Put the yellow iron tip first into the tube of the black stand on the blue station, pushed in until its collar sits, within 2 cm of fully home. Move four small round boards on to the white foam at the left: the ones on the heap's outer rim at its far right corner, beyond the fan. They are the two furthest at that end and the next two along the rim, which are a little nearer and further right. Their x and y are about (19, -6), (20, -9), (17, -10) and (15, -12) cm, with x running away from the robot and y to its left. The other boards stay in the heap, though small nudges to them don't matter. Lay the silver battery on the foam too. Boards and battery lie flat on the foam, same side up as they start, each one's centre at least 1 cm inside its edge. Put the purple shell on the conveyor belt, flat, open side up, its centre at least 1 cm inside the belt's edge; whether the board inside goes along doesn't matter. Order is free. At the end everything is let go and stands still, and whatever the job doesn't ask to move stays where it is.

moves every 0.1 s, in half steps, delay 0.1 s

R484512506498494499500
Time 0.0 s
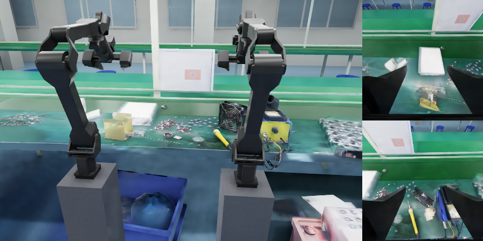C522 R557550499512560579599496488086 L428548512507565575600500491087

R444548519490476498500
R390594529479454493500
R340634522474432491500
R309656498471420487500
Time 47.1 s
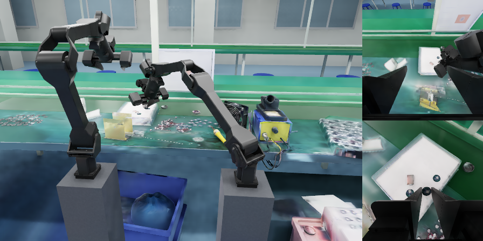C522 R457602536466578553581496558017 L428548512507565575600500491087

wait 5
R499506502
R500516500
R502518501
R502512501
R499506502
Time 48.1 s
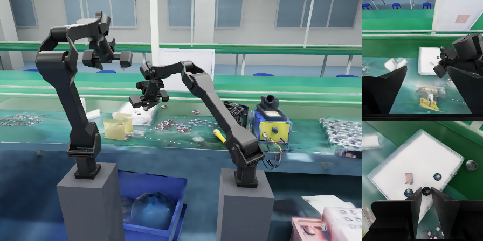C522 R457605536467578553581496558017 L428548512507565575600500491087

R499506502
R498506499500498500514
R502502501500500500514
R500500500500500500508
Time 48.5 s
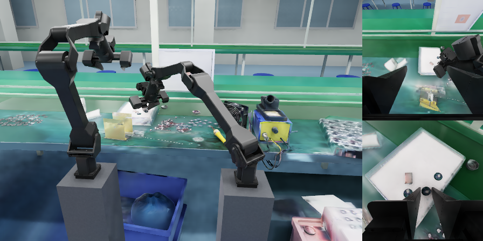C522 R457606536467578553581496558033 L428548512507565575600500491087

hold
hold
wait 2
R501488498
R501476498
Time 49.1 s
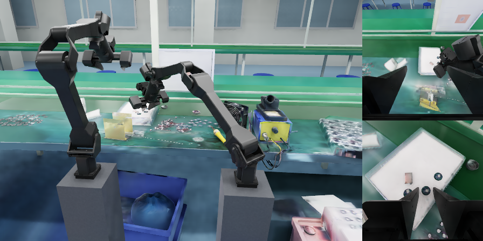C522 R457605536467578553581496558030 L428548512507565575600500491087

R500480500
R500476500
R500474500502500501500
R500480500
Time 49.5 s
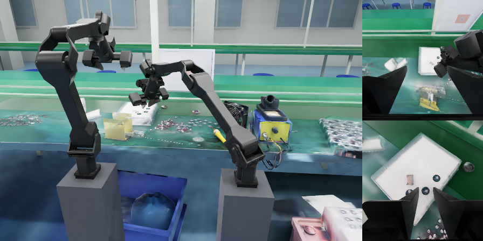C522 R457601536466578553581496558030 L428548512507565575600500491087

R500490500
hold
hold
hold
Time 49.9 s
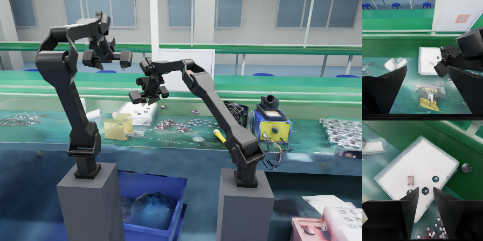C522 R457600536466578553581496558030 L428548512507565575600500491087

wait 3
R523506508496504498500
R585518526487518494500
R665536541474534489500
R737550541461550485500
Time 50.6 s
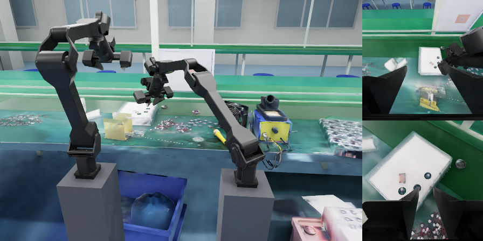C522 R472602540475583550587497549030 L428548512507565575600500491087

R775550519452560486500
R787542487448564489500
R767534456449562491500
R726522436452554495500
